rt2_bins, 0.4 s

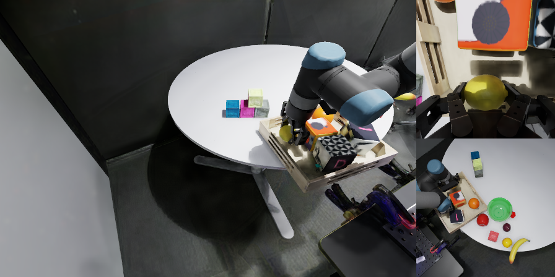R 470 138 60, 16 -4 -99, -95 26 -17, 56. Camera 126 542 548, 66 -23 -71, -41 -91 -8

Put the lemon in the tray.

0 128 128 130 128 128 128 204
